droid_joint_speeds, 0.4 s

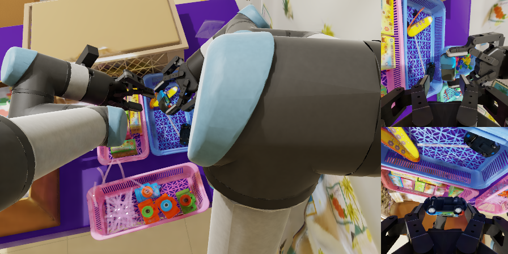R joints -191 -70 107 -101 -46 45, 517 10 130, -18 74 -65, -93 -34 -13, 63. L joints -190 -74 125 -163 -137 -28, 503 66 153, 13 -76 -64, 10 -63 77, 48. Camera -2 -3 806, 54 -5 -84, -10 -99 0

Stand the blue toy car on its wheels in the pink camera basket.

[-0.02, 0.00, 0.02, 0.01, 0.05, 0.11, 0.44, 0.00, 0.03, 0.00, -0.06, -0.05, -0.02, 0.44]
